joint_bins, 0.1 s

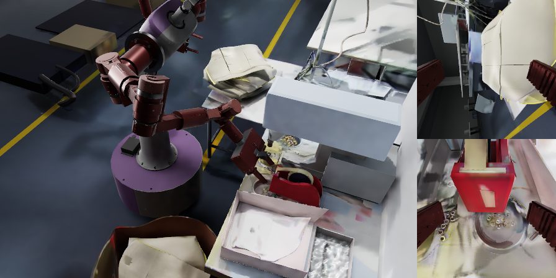R joints 52 52 -28 -107 44 58 92, 712 -328 75, 70 -1 -71, -3 -100 -1, 91. L joints 139 90 -100 -91 -7 -71 75, 40 589 32, 95 17 -26, -24 -12 -96, 91. Base. Camera 815 -1211 1058, -27 68 -69, 93 37 0

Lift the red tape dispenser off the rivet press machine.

128 129 128 132 129 127 127 255 128 128 128 128 128 128 128 254 128 128 128
